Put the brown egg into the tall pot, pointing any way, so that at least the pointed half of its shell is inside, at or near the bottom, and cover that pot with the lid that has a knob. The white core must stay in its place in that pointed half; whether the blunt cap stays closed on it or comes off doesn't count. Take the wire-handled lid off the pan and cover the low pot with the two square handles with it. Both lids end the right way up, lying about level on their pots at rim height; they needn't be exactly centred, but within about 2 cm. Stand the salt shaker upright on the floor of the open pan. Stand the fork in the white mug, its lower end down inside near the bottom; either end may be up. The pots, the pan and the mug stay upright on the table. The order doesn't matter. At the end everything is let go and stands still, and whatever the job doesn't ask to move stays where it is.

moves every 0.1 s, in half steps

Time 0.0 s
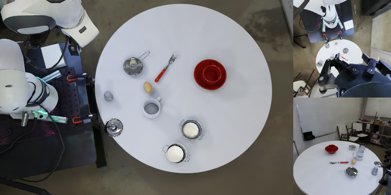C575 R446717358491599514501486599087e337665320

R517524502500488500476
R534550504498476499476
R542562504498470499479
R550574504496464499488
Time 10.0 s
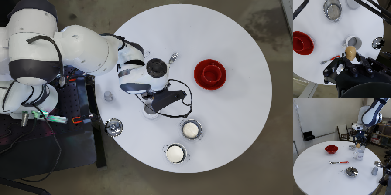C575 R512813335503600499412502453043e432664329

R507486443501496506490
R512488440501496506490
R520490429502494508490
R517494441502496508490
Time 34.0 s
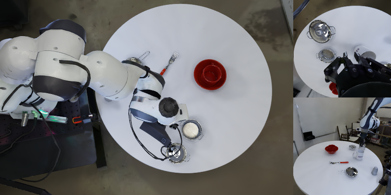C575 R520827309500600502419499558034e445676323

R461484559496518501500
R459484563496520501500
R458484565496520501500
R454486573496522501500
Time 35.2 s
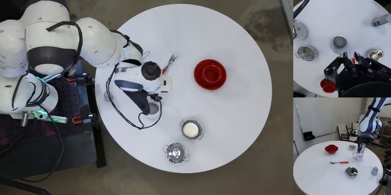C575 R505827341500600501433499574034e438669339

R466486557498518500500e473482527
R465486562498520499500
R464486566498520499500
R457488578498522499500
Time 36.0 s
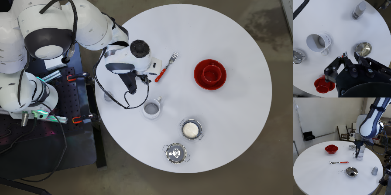C575 R495826362499600501444499583034e433667349

R467490561498518499500
R468498563498518499500
R466506564498520499500
R464512566498520499500
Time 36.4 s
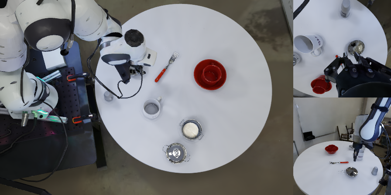C575 R489827373499600501450499587034e431667354

R472512556498518499500
R479526542498516499500
R488538528496516499500
R492544520496514501500
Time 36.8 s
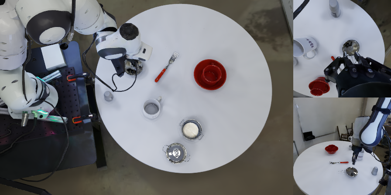C575 R485829379500600501455499589034e430668358

R496544517496514501500
R501540520498512500500
R505534521498510499500
R506530523500510498500
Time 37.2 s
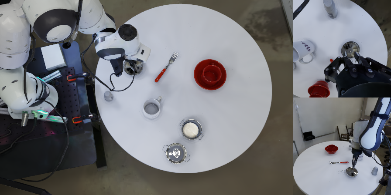C575 R484834380500600500458499591034e433671361

R505528521498510499500
R505526521498510500500
R505526521498508500500
R509520519500506500500
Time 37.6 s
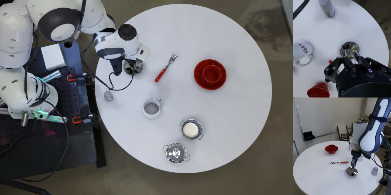C575 R483836381499600500460499592034e434673362

R508516517500506498500
R509512512500506498500
R509510510
R509508510
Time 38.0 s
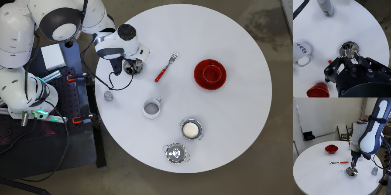C575 R483837382500600501460500592034e434674363

R509508510
R506508509
R504506507
R501504504
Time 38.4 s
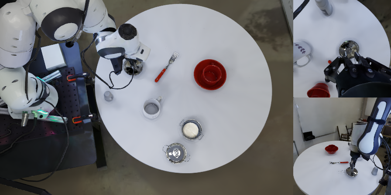C575 R484838383500600501462500593034e435675363

hold
hold
R501498496
R501498496
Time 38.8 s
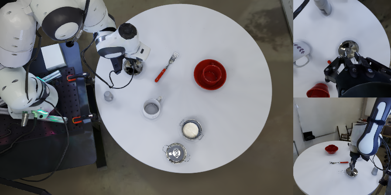C575 R484838384500600500463500593034e435675364

R501498496
R500498498
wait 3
R502510500
R504522499499502502500
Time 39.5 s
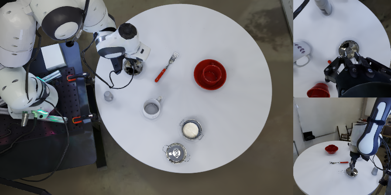C575 R484838383500600500463500593034e435676364

R504530499499504502500
R506536499
R504534501500506500500
R504530501500508500500
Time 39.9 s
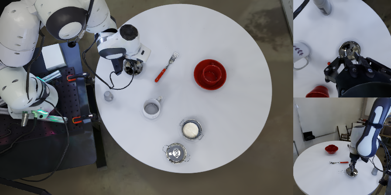C575 R484842383499600499464501593034e437678366

R505522503502508500500
R505516505502508500500
R505510505503506497490
R505508505503504497490
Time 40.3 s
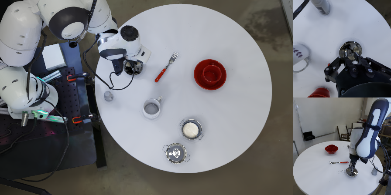C575 R485844382499600499466501594028e438680366

R503506505503502497492
R501506506
R501504506
R500504502
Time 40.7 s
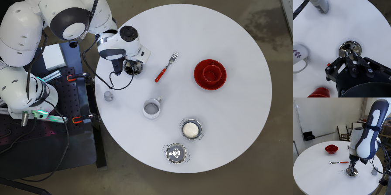C575 R485844383500600500467500594024e439680366

hold
hold
hold
hold
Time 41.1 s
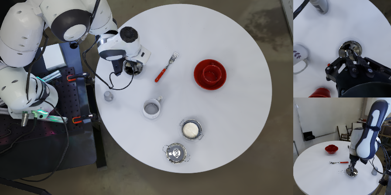C575 R485845383500600500468500595024e439681366

R500498502498500500494
R500500500498500500494
R500500500498500500477
R498500499499500502482
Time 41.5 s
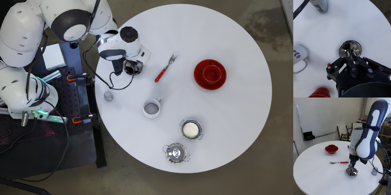C575 R485845383501600500468500595011e439681366

R498500499499500502484
R498500499499500502494
hold
hold
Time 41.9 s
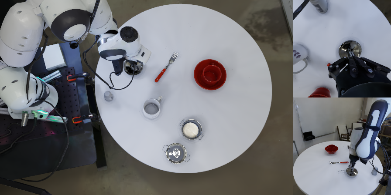C575 R485845383500600500467500595002e439681366

hold
hold
hold
hold
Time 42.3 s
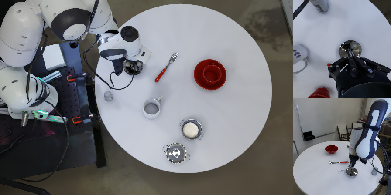C575 R485845383500600500467500594002e439681366

hold
R493482496
R486462493500502500498
R493420487500516500498
R500380482501528498498
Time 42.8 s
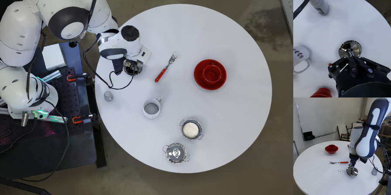C575 R486842382499600499471501596002e436678366

R522358462501536498498
R534352445504540499498
R541384429504538499498
R545420421504534499498
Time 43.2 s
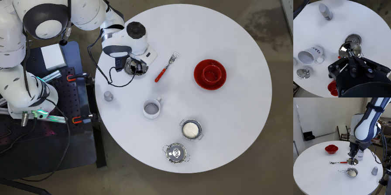C575 R493824375500600499491501600002e428668361

R545452420502530500498
R526476445500520500498
R535486447500520500498
R547490446502522500498
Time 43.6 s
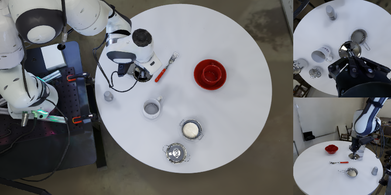C575 R498820366500600499503501600002e427666357

R560492434502526500498
R551496447502520500498
R556500441502520500498
R558504441500522500498
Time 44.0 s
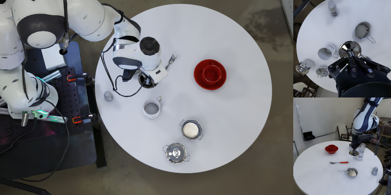C575 R505819357500600500514500599002e430667354

R566506433500526500498
R553506446500520500498
R556506443500520500498
R560506441500522500498
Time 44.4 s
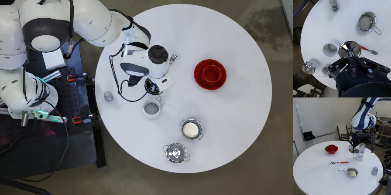C575 R513819349500600499525501597002e434669353

R570506430500526500498
R556506443500520500498
R557508439500520500498
R561508436502522500498
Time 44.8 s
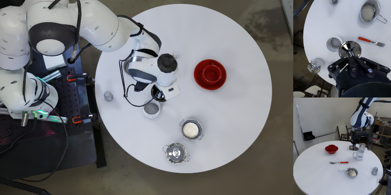C575 R520819341499600499536501593002e438672351

R567508429502526500498
R554508442500520500498
R557508439500522500498
R561508436500524500498
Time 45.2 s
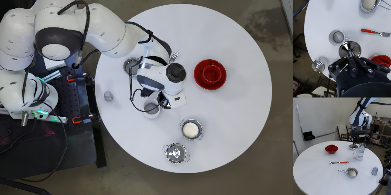C575 R528819333499600500546500589002e442675349

R569508428500526500498
R556508440500520500498
R558508435500522500498
R562510432500524500498
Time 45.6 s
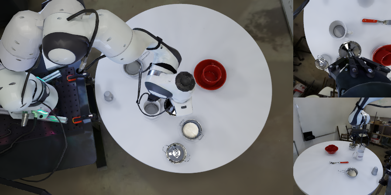C575 R535819325499600500556501583002e446680347

R570510424500528500498
R555510438500520500498
R558514435500522500498e539542464
R560516432500524500498
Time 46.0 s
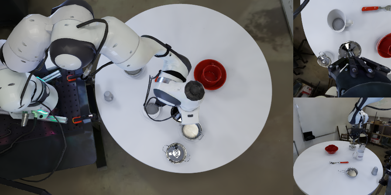C575 R543819316499600500565501576002e451685345

R565516427500524500498
R555516436500520500498
R549526445502518500498
R541532455502516500498
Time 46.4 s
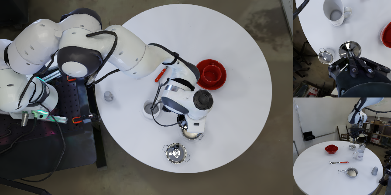C575 R549820309499600499572501569002e455690342

R536536463501516498498
R533534465501514498498
R528530471502512500498
R524524472502510500498
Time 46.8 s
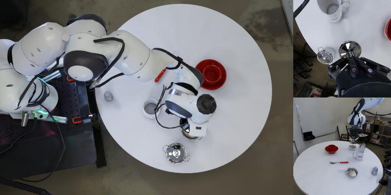C575 R552824306499600498576502565002e458695340

R523520474504510499498
R521518475504510499498
R520518473504510499498
R519518475503508497498
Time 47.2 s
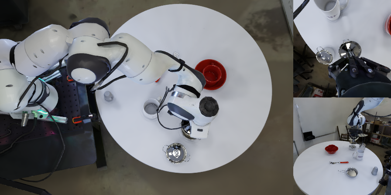C575 R554826304499600499578502562002e459698340

R515514478503506497498
R510512481503506497498
R508508484
R509506486
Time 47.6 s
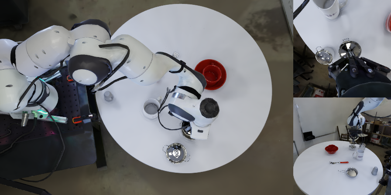C575 R555827303499600499579502561002e460699339

R509506486
R507506486
R506506484
R505504488
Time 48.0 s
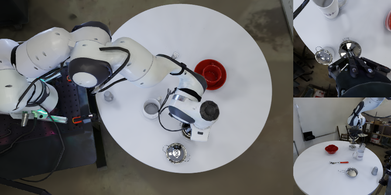C575 R555827302500600500580500560002e460700337

R504502493
hold
hold
hold
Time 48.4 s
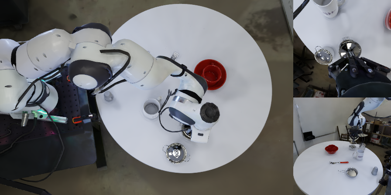C575 R556827302500600501580499560002e460700336

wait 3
R503506497
R507512496
R508536498
R508560498
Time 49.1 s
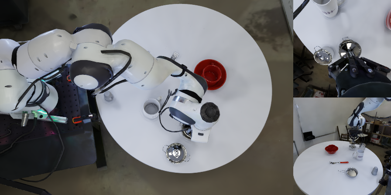C575 R556828302500600501580500560002e461701336

R508568498
R507568496
R509552496
R512538497
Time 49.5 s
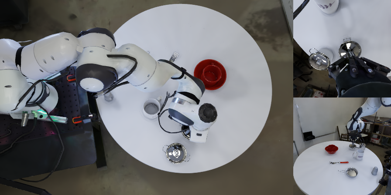C575 R556839301499600499579502561002e463708336

R512522499
R512512499
R511506502
R509502502
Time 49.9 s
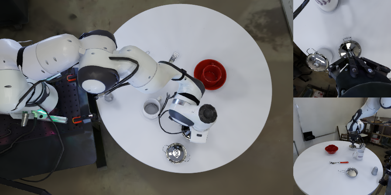C575 R556841301499600499579502561002e464710336

R507502503
R507502503
R504502501502502500520
R504502499502502500520
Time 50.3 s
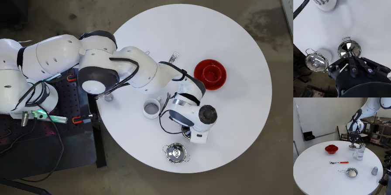C575 R557841301500600500580500560008e464710335

R502500500500500500519
R500500502500500500510
hold
hold
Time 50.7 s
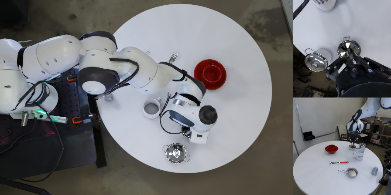C575 R558841301500600500580500560022e464710335

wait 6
R492480500
R486460501500502500500
R460426514500514500540
R431398522500526502540
R404404535500530502537
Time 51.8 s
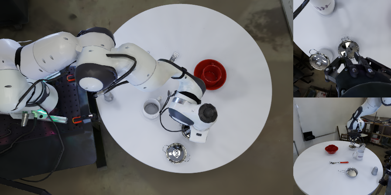C575 R556835302501600500584499555037e462705337

R383422544500530502528
R371444547500530502520
R389466535500522502511
R388476531500522502500
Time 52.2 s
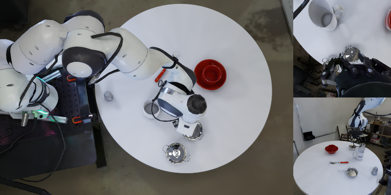C575 R544828308500600500590500544062e456692343

R390480530500522502500
R382482532500526502500
R402480527500520500500
R401480532500520500500
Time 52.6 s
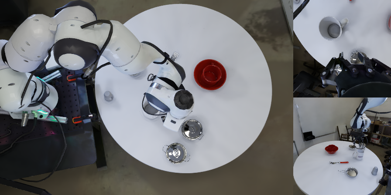C575 R533828312500600500594500534061e451686347

R397480535500522500500
R388480537500524500500
R405480531500520500500
R401480532500520500500
